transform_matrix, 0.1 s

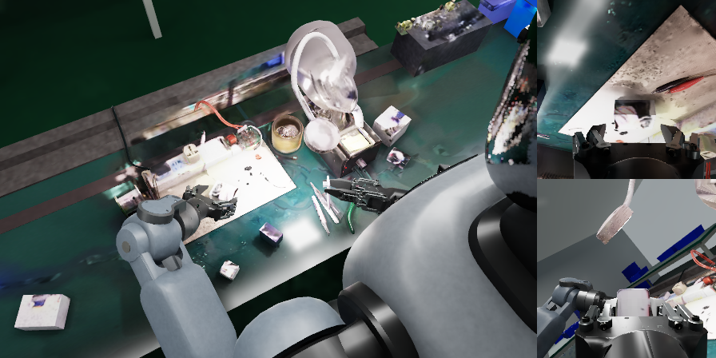R 287 -45 152, 59 80 11, 67 -41 -62, 44. L 432 144 44, 44 -56 -70, 78 62 0, 76. Camera 4 244 861, 44 -23 -87, -46 -89 0
right matrix: 0.443 0.671 0.594 0.287 -0.441 -0.414 0.796 -0.045 0.780 -0.615 0.112 0.152; gripper: 0.044
left matrix: -0.435 0.783 0.444 0.432 0.547 0.622 -0.560 0.144 -0.715 -0.001 -0.699 0.044; gripper: 0.076

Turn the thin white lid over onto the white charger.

right matrix: 0.444 0.670 0.595 0.287 -0.442 -0.414 0.796 -0.044 0.780 -0.616 0.112 0.152; gripper: 0.033
left matrix: -0.311 0.835 0.454 0.414 0.593 0.544 -0.594 0.134 -0.743 0.085 -0.664 0.073; gripper: 0.077
